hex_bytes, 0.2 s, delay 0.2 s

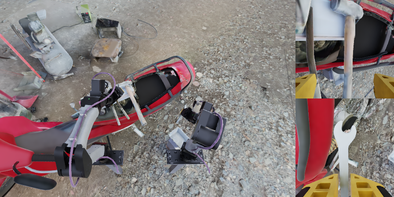R 235 924 465, -41 69 59, 71 65 -26, 10. L -175 751 485, 34 72 61, 70 -62 35, 63. Camera 1544, 0 85 53, 100 0 0

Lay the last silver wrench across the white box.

78454C7599DB7CF8C3FFF64293F8875F95AC6F030A
